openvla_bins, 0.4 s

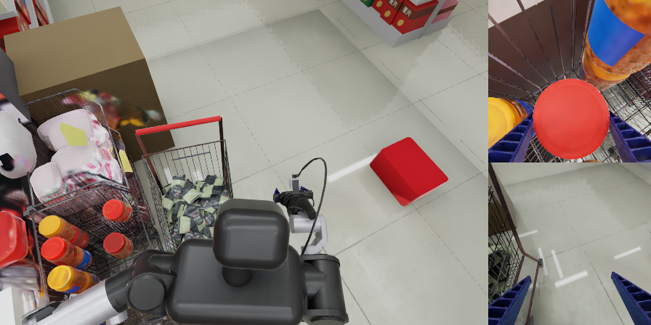R 199 114 1296, -12 -43 89, 99 -10 9, 103. L -605 558 1155, -66 32 68, 9 -87 49, 88. Camera 1421, 2 -48 -87

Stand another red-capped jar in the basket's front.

128 128 128 128 128 128 255 163 73 146 127 131 135 114
